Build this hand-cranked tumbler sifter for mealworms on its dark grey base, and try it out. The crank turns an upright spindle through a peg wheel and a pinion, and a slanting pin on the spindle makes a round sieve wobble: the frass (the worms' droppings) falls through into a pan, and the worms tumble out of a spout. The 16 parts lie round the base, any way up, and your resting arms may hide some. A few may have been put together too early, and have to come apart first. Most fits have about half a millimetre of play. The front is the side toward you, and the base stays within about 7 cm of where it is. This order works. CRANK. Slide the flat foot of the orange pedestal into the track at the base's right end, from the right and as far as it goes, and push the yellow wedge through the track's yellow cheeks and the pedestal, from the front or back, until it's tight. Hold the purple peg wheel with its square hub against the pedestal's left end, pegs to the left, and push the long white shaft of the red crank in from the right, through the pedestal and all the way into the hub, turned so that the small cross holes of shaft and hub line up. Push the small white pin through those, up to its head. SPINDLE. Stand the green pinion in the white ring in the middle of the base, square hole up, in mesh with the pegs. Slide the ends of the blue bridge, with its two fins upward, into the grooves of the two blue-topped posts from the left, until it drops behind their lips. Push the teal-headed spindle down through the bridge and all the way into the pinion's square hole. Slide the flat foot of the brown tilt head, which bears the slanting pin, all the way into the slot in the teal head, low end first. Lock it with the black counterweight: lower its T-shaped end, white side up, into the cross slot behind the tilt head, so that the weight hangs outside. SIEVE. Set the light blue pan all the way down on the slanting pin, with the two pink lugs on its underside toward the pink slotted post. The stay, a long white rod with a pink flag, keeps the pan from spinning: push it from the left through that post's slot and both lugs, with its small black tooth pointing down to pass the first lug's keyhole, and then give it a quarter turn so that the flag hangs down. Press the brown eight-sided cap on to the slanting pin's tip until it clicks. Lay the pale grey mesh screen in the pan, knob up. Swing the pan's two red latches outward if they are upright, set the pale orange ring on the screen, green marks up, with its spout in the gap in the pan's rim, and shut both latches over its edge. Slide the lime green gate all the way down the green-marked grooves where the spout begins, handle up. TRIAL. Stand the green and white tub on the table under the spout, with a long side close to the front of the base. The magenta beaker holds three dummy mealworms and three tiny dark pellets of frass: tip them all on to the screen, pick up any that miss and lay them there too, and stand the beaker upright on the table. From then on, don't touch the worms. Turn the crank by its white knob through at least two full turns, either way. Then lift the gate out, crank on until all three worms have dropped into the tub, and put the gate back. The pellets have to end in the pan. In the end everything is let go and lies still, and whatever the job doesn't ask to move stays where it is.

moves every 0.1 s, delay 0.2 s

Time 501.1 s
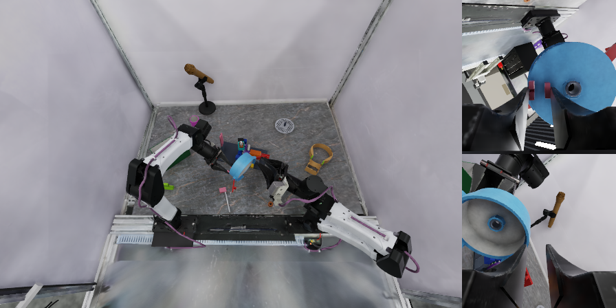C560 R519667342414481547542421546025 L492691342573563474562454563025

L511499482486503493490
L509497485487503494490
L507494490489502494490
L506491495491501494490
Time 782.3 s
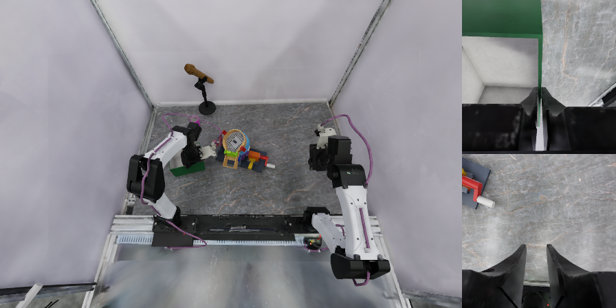C560 R580688350497570571600499504027 L439722358503600495521495402003

L528494479507528500497
L526495481508527500497
L525496484508524500497
L526496486508522500497
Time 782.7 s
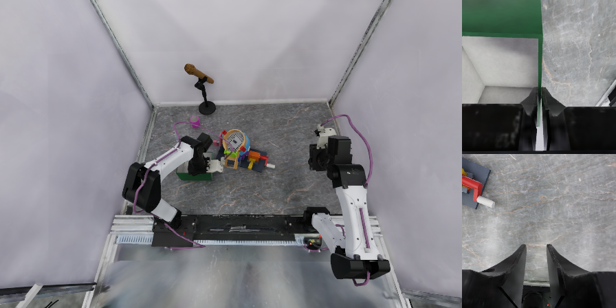C560 R580688350497570571600499504027 L447724348502600494493495400003

L530494493508516499497
L535492499508511498497
L537492502508505498497
L538493503507501498497
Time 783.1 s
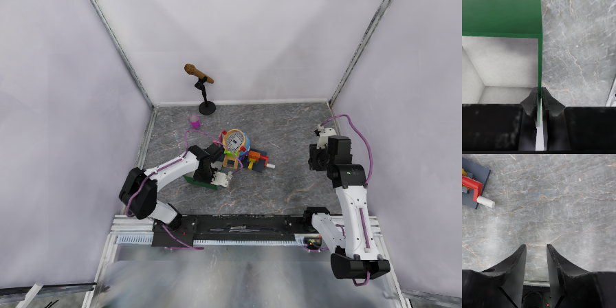C560 R580688350497570571600499504027 L455724340501600495470495405003

L540493505507498498497
L543492506506497497497
L544492506506497497497
L544492504506496497497
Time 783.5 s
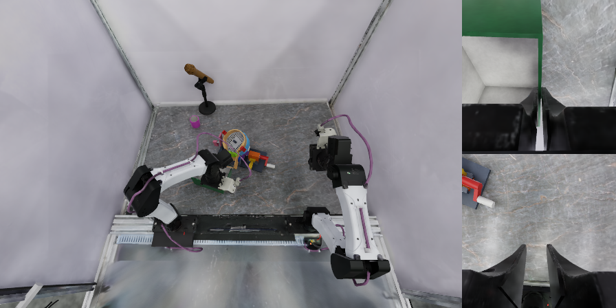C560 R580688350497570571600499504027 L464725337500600496464496407003

L541492503505496498497
L537492501504496498497
L528492503504496498497
L524492503504496498497
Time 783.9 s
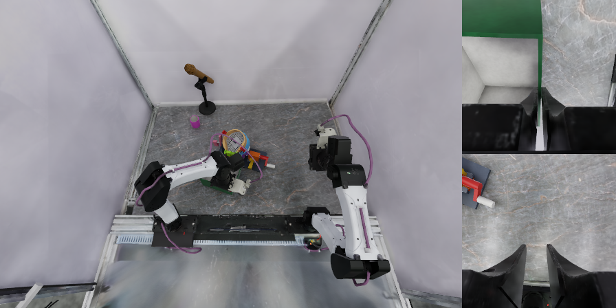C560 R580688350497570571600499504027 L474725335500600497464497407003

L522492504504497498497
L523492505504498498497
L520492505504498498497
L517492505504498498497
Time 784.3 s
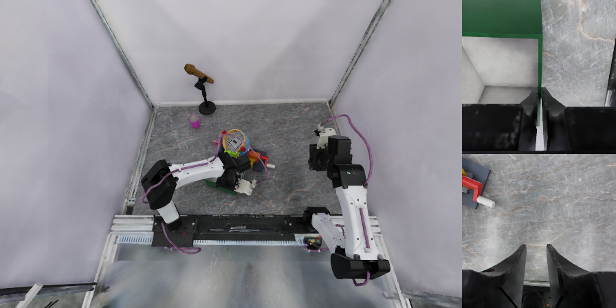C560 R580688350497570571600499504027 L480725334500600497466498406003

L516492505504498498497
L515492505504499498497
L512494506503499499497
L508497507503500499497
